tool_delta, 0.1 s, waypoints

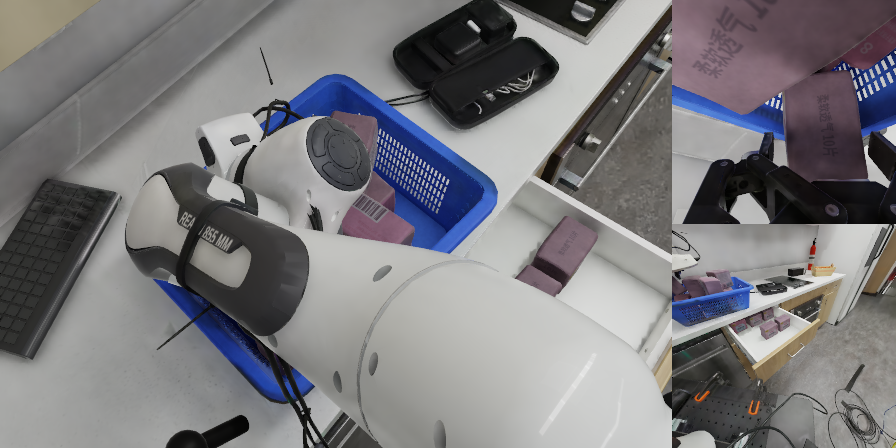R -218 694 395, -59 77 23, -25 10 -96, 81. Camera 851, -4 87 50, 100 4 0

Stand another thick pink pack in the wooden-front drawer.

R499500508501500500496
